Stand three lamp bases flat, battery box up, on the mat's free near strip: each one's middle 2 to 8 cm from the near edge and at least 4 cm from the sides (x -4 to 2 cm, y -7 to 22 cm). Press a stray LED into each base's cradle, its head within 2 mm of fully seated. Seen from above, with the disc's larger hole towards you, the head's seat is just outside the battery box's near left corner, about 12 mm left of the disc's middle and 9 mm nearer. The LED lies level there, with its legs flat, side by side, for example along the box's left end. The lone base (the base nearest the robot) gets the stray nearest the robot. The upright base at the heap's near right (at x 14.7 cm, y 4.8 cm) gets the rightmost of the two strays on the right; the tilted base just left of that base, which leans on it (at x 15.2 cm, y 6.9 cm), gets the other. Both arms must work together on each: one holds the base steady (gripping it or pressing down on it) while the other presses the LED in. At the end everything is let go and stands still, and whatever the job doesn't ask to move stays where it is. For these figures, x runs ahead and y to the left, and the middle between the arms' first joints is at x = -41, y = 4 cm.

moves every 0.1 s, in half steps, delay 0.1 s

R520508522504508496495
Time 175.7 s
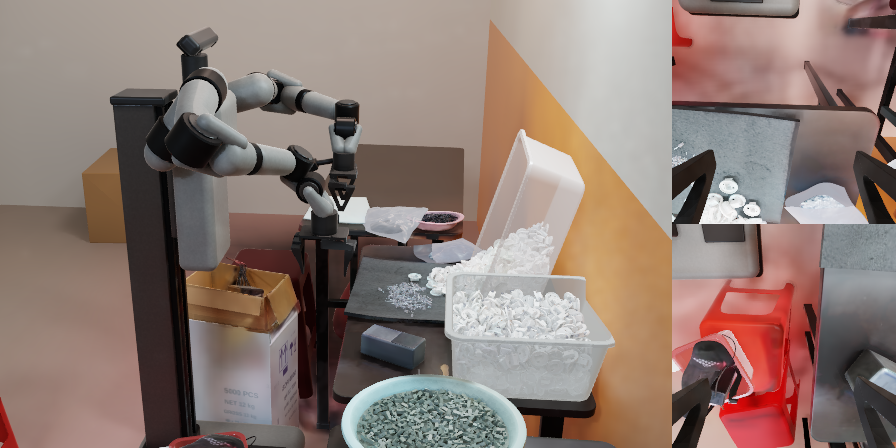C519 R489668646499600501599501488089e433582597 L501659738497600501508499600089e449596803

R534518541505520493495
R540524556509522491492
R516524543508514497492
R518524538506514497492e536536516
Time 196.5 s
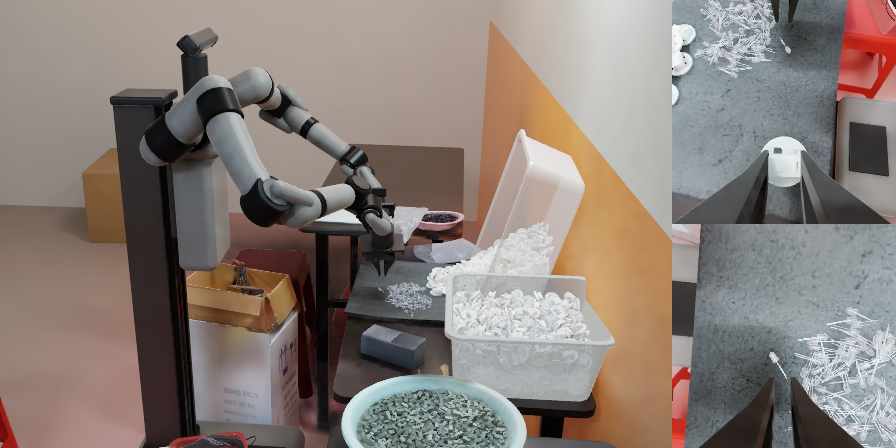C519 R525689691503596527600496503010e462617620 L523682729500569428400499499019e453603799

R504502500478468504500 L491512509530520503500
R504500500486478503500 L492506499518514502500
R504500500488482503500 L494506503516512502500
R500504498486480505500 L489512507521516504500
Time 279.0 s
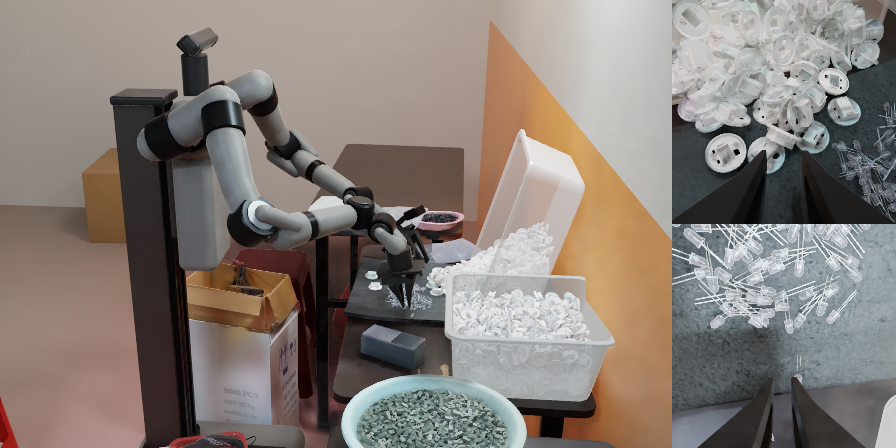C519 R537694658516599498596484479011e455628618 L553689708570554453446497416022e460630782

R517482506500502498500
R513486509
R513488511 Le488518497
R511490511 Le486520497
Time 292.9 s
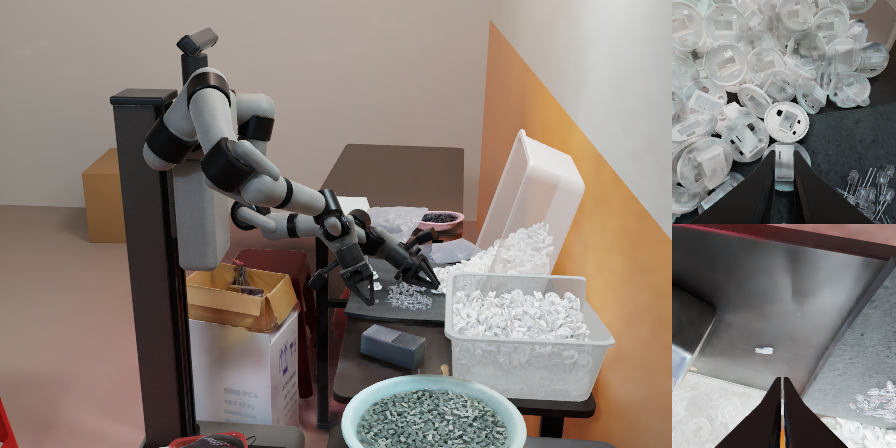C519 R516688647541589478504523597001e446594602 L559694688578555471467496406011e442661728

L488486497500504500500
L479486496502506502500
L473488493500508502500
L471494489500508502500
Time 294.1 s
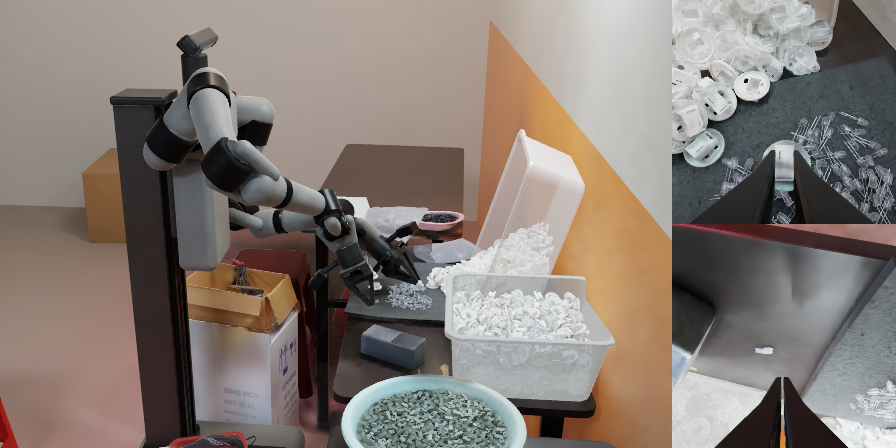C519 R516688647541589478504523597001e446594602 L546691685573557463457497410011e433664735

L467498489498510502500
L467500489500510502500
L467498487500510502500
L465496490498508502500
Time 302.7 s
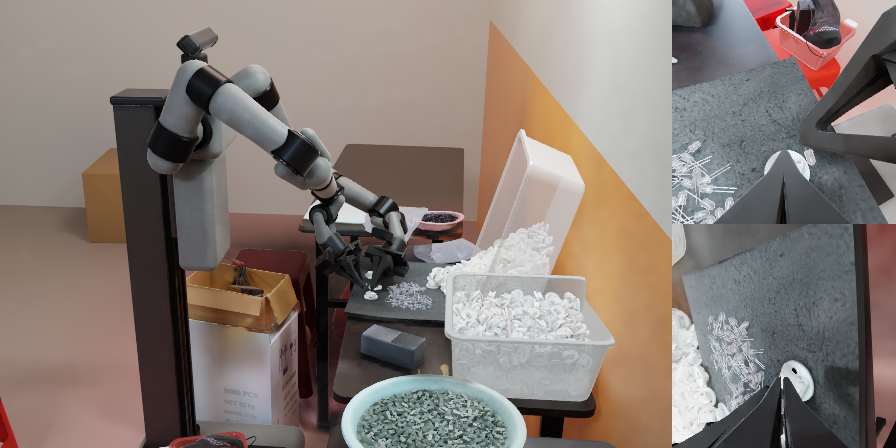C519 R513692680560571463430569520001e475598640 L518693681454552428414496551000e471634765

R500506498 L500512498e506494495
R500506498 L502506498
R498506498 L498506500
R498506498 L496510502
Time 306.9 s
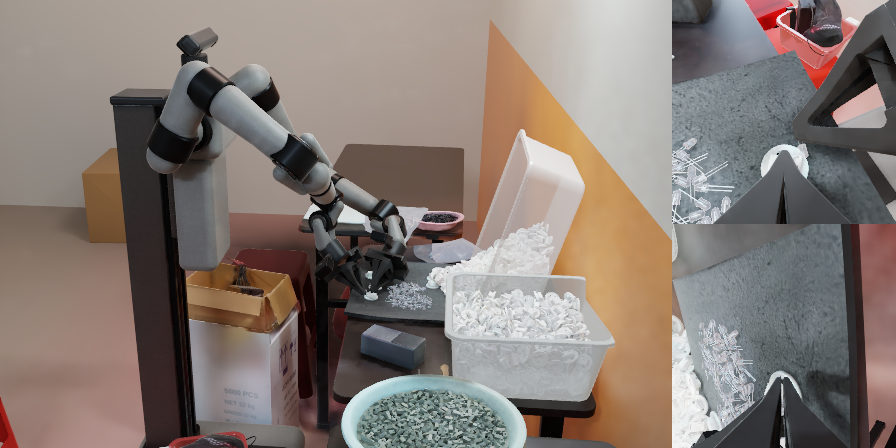C519 R513695678560571463430569519001e475600640 L518695681454552428414497552000e471634764

R498504504 L496508502
L496508502
L496508502
L496508504
L496508502
L496508502
L496508502
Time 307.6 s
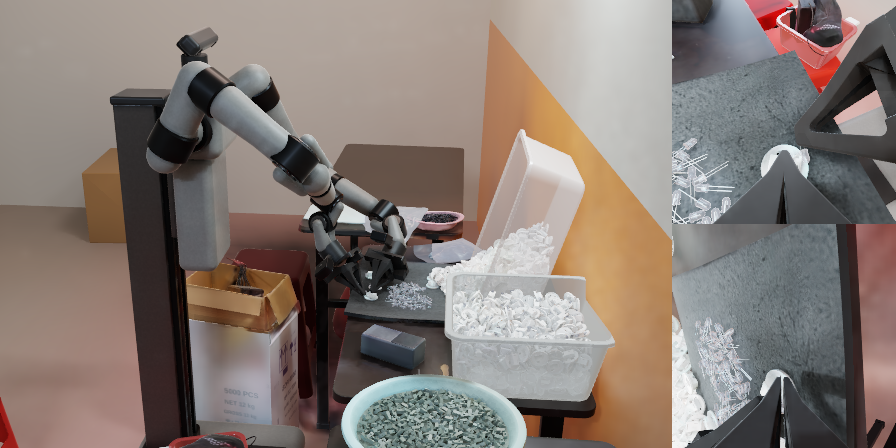C519 R513696679560571463430569520001e475601640 L518695681454552428415497552000e471634764

L496508504
L496508504
L496508502
L496508502
L496508504
L496508504
R500504500 L496508504
R500506500 L496508504
R500508500 L496508504
R498512502 L496508504
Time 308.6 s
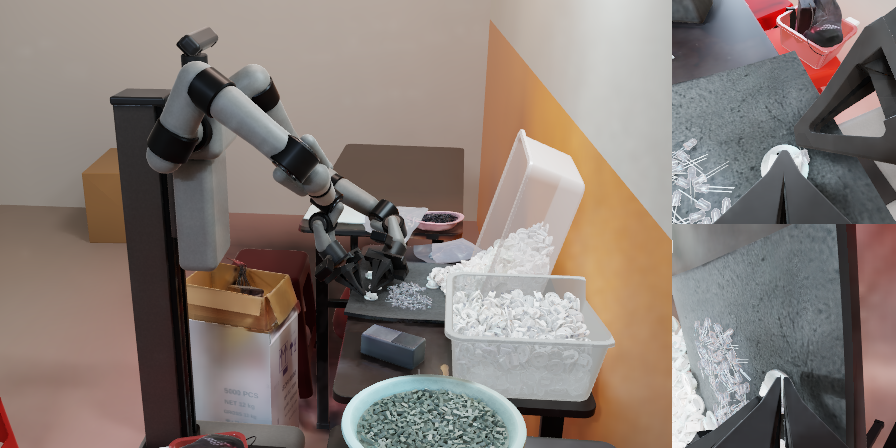C519 R513696679560571463430569519001e475601640 L518695681454552428414497552000e471634764

R498510500 L496508504
R496508500 L496508504
R496506500 L496508504
R496504500 L496508504
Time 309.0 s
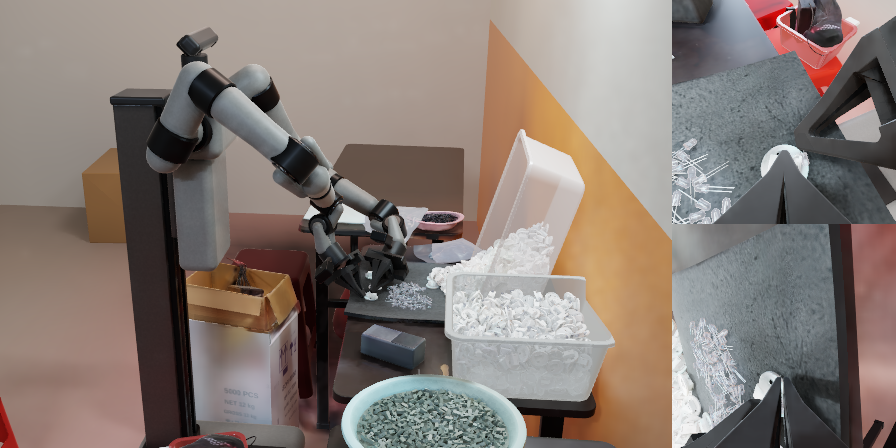C519 R513698679560571463430569520001e475602641 L518695681454552428414497552000e471634764

R496504500 L496508504
R496504500 L496508504
R496504500 L496508504
R496504500 L496508504
R496502500 L496508504
L496508504
L496508504
L496508504
L496508504
L496508504
L496508504
R502498500 L496508504
R504496500 L496508504
R500492502500500500514 L496508504
R496488504500500500508 L496508504
R497476506 L498504502
R497468506 L500500500
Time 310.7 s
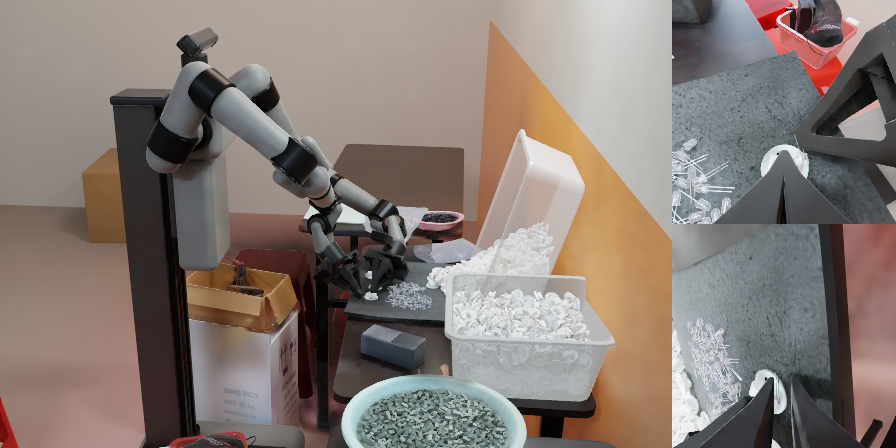C519 R511697680559572463430568520009e475602641 L518695681454552428414497552000e471634764

R506472503
R514472497 L502496500
R514470495 L504490498
R506468503500498496500 L504492498
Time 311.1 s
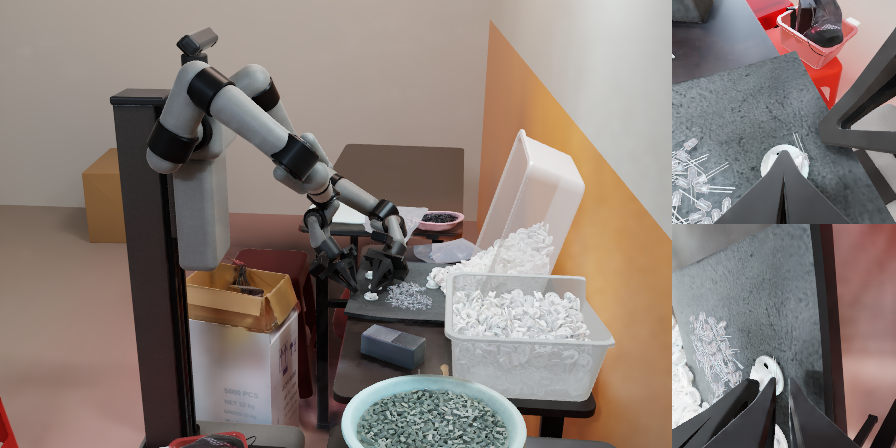C519 R510694681559572464429567520008e475600640 L518695681455552428414496551000e471634764

R499472512500494496500 L504492498
R494476519500492498500 L504480498e509480507
R494478519500492498500e505474514 L504468500e510476515
R499482512498494496540e506474515 L508472501
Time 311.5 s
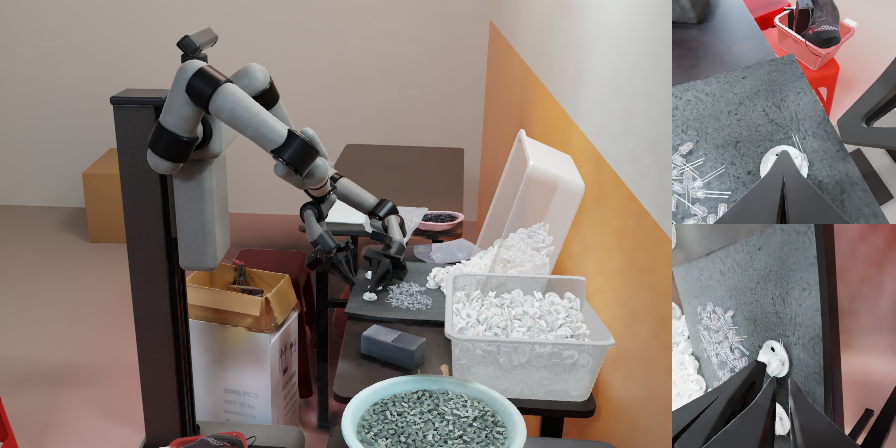C519 R507691682560572466428567518008e475597640 L517695681453552429415495552000e472633764

R505484512500496496540 L512474501
R504484520502496498540 L512472503498498496540
R500482524502494498539 L515468510498500498540
R497480530502492496527 L516470518498500498540
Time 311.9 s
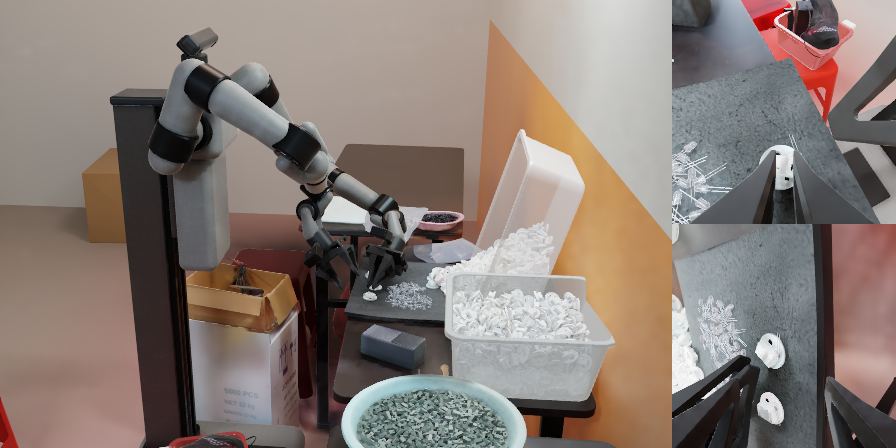C519 R505690684561572467428567515061e476595642 L517692682454553428414495551021e472631766

R499480530500490496511e507476525 L516468520498500498540
R497482530500490496500e507474529 L519468524498500498536
R499480532500492498500 L520466522498500498520
R499482530502492498500 L520466520498500496506
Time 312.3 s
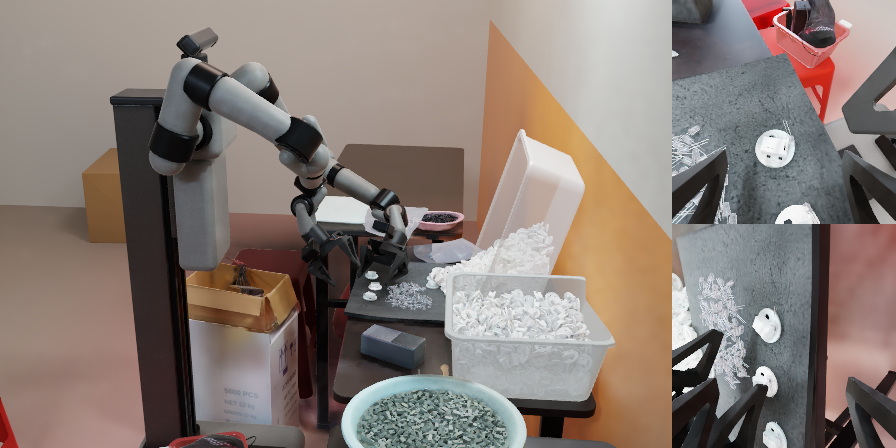C519 R503688690563572470427568511079e477593646 L519690687454553429414494551076e472629769

R499482528502492496500 L518468518
R500484524500492496500 L518468516
R506486515500494496500e502476522 L515468512e511474507
R507490507e502474518 L515470510e511474507
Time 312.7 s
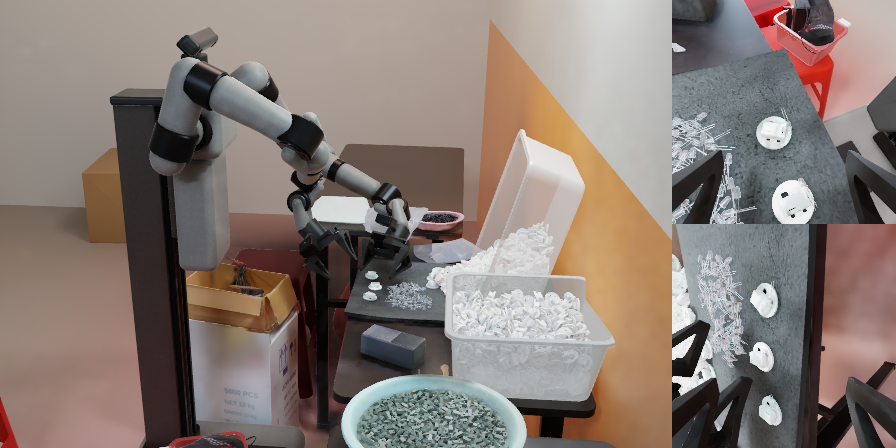C519 R501687694564572474427568508079e477592649 L521687690454553428414494551078e472627771

R508490503 L515474512
R509492505 L513478511
R506492503 L511480509
R507492505 L509478507
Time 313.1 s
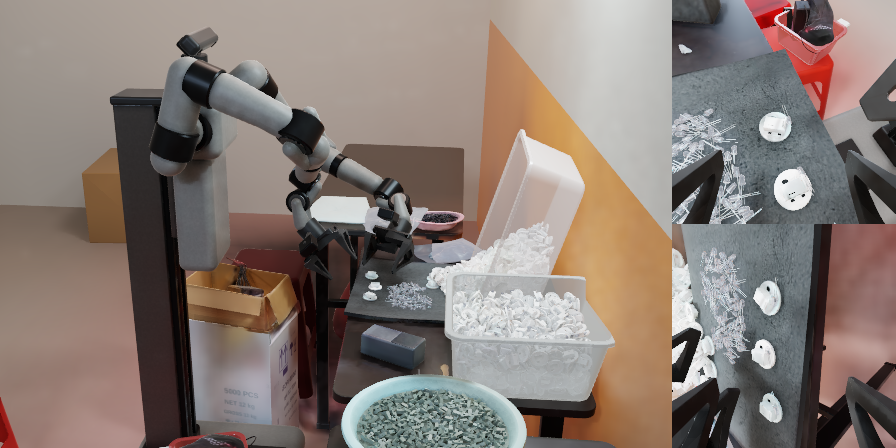C519 R501686694565571474428569507079e477589650 L522685693455553428414495551078e473624772

R506494503 L511476507
R502498504 L513476507
Re501488510 L513476505
Re501486510 L513476505e510478501
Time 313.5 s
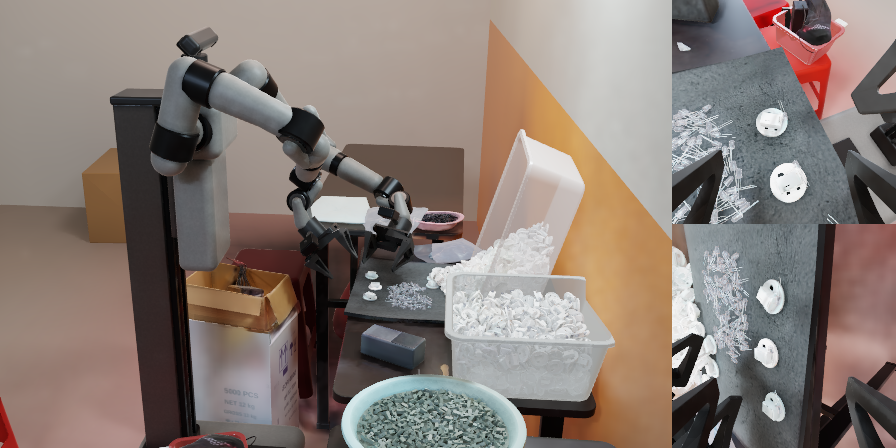C519 R502685695565571474428569507079e477589651 L522684695454553429414494551078e473623773

L513476507e510476501
R500502496 L513478507
L513480505
L511482505
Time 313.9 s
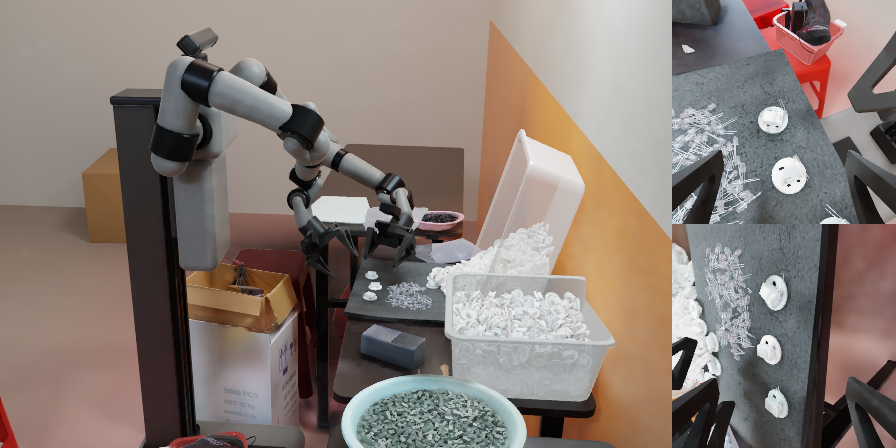C519 R502685695566571475428569507079e477587652 L523682696454553429414495551078e473621773

L511480505
L511478507
L509480507
L508482503
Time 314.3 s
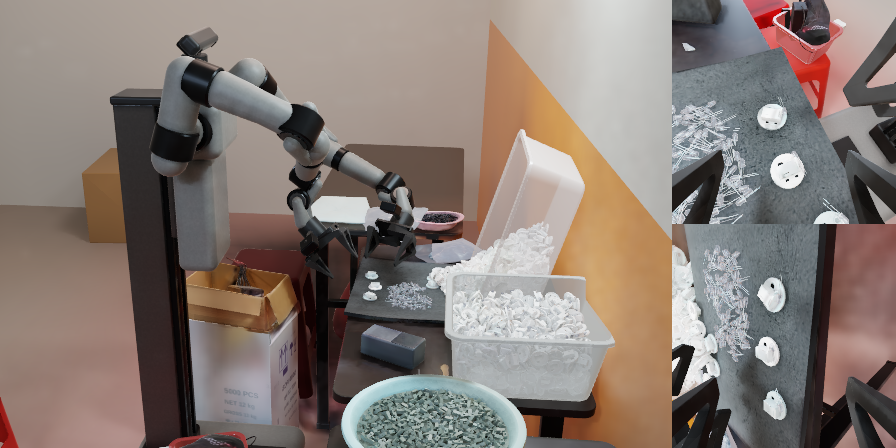C519 R502685695566571474428569507079e477587652 L524682697454553429414495551078e473620774

L508482499e508486497
L508482497e508486497
L510482497
L506490497
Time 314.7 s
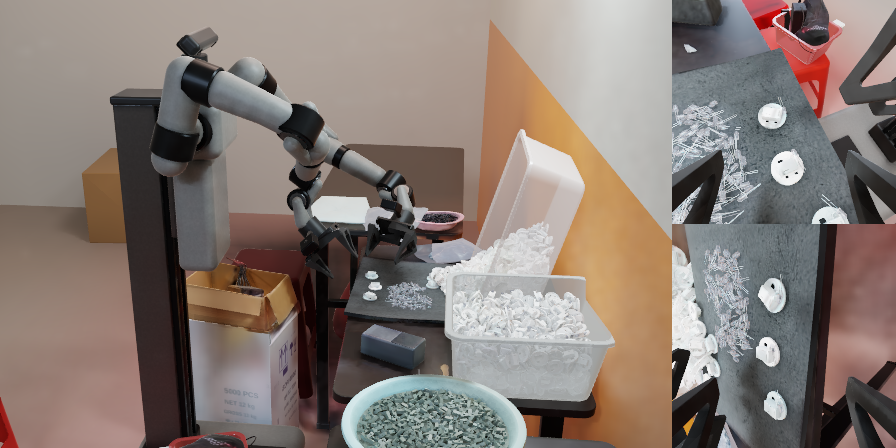C519 R502685695566571474428569507079e477587652 L524681698454553429414495551078e474619774

L502494498
L502496498
L502496498
hold
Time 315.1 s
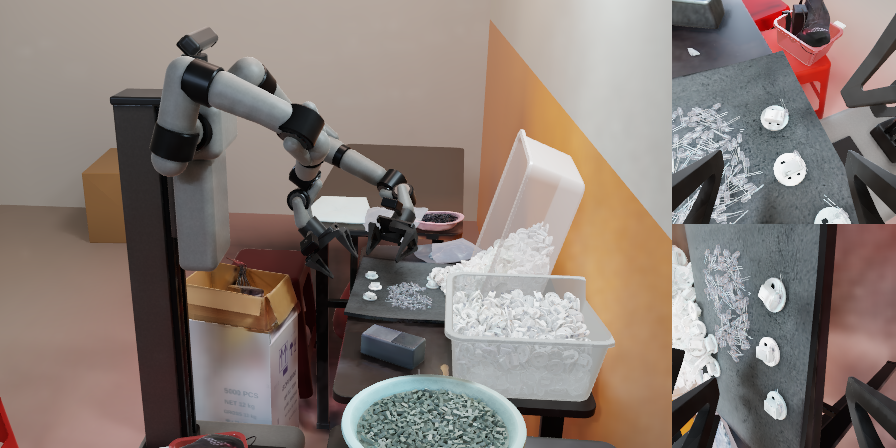C519 R502685695566571474428569507079e477587652 L525680698454553428414496551078e474618774

hold
hold
hold
hold
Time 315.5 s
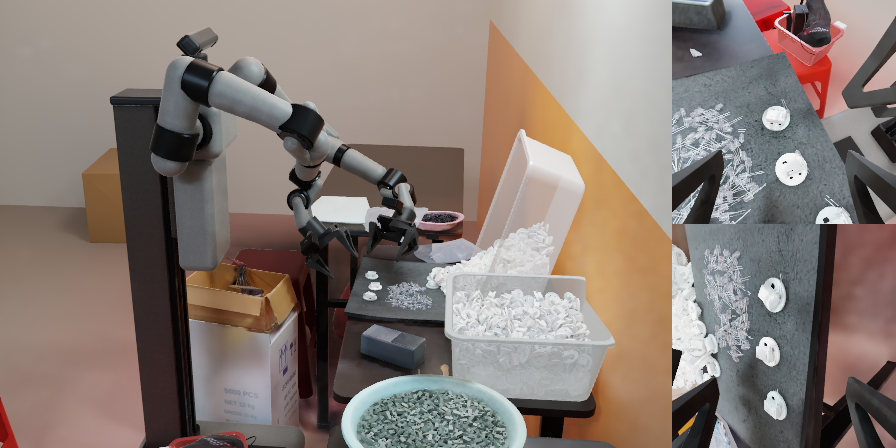C519 R502685695566571474428569507079e477587652 L525679698455553428414496551078e474618774

hold
hold
hold
hold
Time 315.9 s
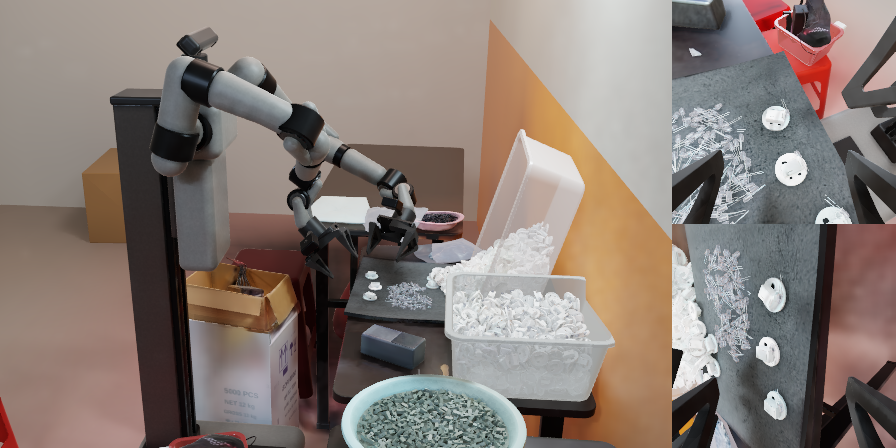C519 R502685695566571474428569507079e477587652 L525679698455553428414496551078e474618774

hold
hold
hold
hold
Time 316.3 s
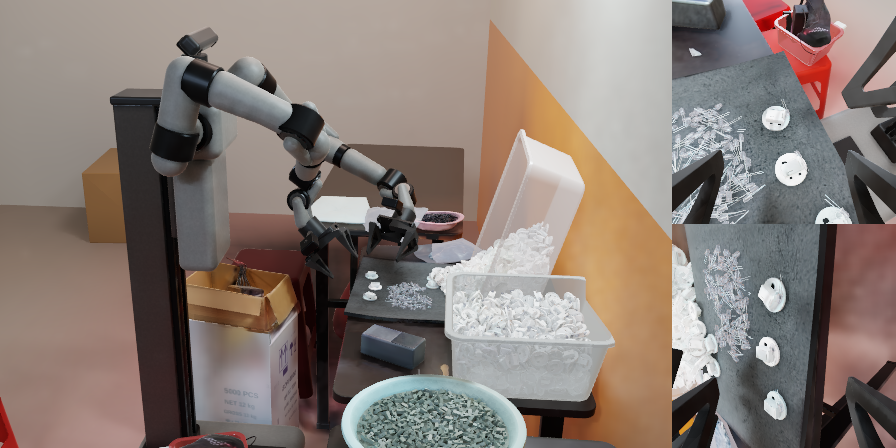C519 R502685695566571474428569507079e477587652 L525679698455553428414496551078e474618774

hold
hold
hold
hold
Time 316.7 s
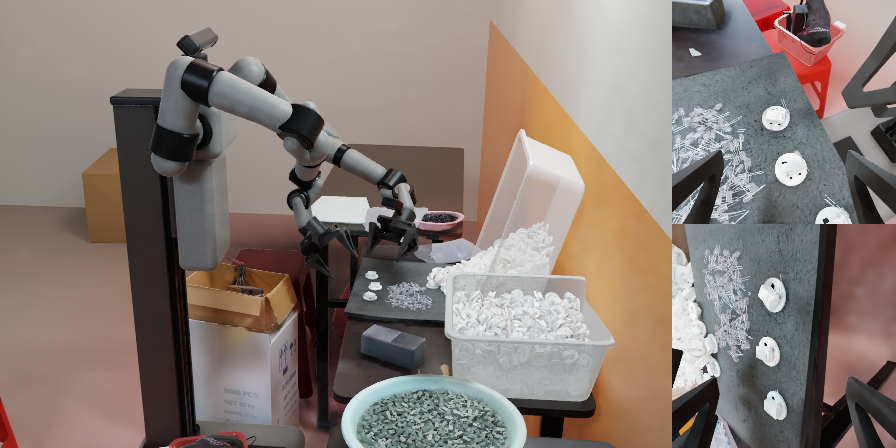C519 R502685695566571474428569507079e477587652 L525679698455553428414496551078e474618774

done
